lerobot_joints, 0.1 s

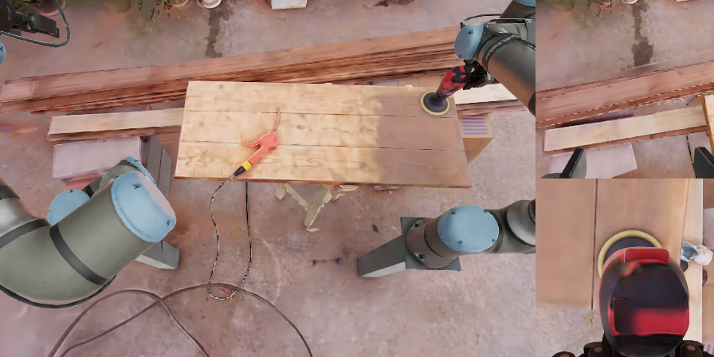R joints -87 -94 -110 -67 89 -92, 490 -609 859, 0 0 -100, 100 9 0, 42. L joints -46 -54 -110 -85 71 41, 378 555 1120, 49 -1 -87, -2 -100 0, 88. Camera -200 -3 1714, 36 1 -93, 4 -100 0
{"right_j1.pos": -86.6, "right_j2.pos": -93.9, "right_j3.pos": -110.5, "right_j4.pos": -66.6, "right_j5.pos": 88.6, "right_j6.pos": -92.0, "right_grip.pos": 48, "left_j1.pos": -46.1, "left_j2.pos": -54.1, "left_j3.pos": -109.8, "left_j4.pos": -84.9, "left_j5.pos": 71.1, "left_j6.pos": 41.1, "left_grip.pos": 100}

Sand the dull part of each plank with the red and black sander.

{"right_j1.pos": -86.7, "right_j2.pos": -93.6, "right_j3.pos": -109.9, "right_j4.pos": -67.6, "right_j5.pos": 88.6, "right_j6.pos": -92.0, "right_grip.pos": 2, "left_j1.pos": -46.1, "left_j2.pos": -54.1, "left_j3.pos": -109.8, "left_j4.pos": -84.9, "left_j5.pos": 71.1, "left_j6.pos": 41.1, "left_grip.pos": 100}
